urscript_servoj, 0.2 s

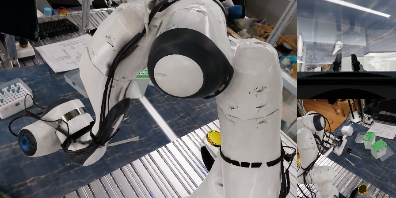R joints 40 29 -2 -130 -62 116 25, 441 133 38, 31 -78 -55, 94 35 3, 18. Camera -51 442 774, 49 -53 -69, -55 -80 23
servoj([0.6963, 0.5114, -0.0273, -2.2643, -1.0901, 2.0282, 0.4297])
rq_move(199)

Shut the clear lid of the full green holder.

servoj([0.6981, 0.3972, -0.0675, -2.4166, -1.3443, 2.1263, 0.4898])
rq_move(230)
